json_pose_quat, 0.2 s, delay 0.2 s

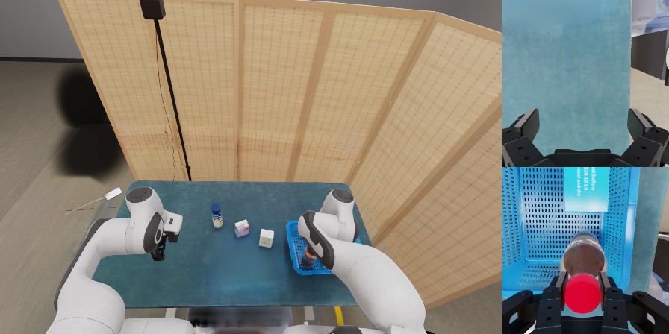R 374 -315 234, -1 1 -100, -99 -10 1, 30. L 297 292 298, 0 0 -100, -100 0 0, 85. Camera -85 -13 1155, 69 0 -72, 3 -100 3
{"right": {"position": [0.374, -0.315, 0.234], "rotation": [0.000, -0.742, 0.670, 0.006], "gripper": 0.030}, "left": {"position": [0.297, 0.292, 0.298], "rotation": [0.002, 0.706, -0.708, -0.001], "gripper": 0.085}}

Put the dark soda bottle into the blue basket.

{"right": {"position": [0.373, -0.317, 0.232], "rotation": [0.001, -0.741, 0.672, 0.001], "gripper": 0.000}, "left": {"position": [0.297, 0.293, 0.298]}}
